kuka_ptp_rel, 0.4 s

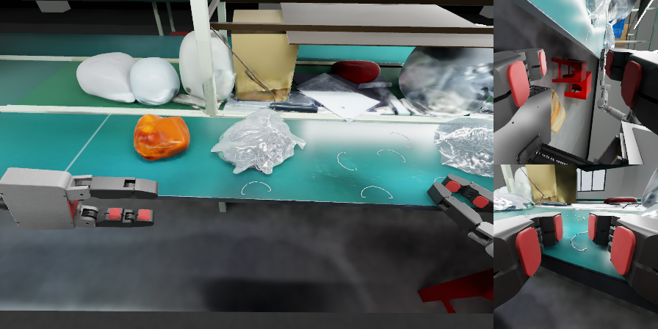R joints 98 -60 131 60 105 -76 86, 587 -588 22, 89 45 -4, 45 -89 -1, 53. L joints -94 -47 82 -96 -111 85 -16, 493 261 48, 19 -93 -33, 1 -33 94, 106. Torso joints 379. Base. Head 0 46. Camera 137 1 579, 69 0 -72, 1 -100 0

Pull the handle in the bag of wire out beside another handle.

R: GRIP(46.1)
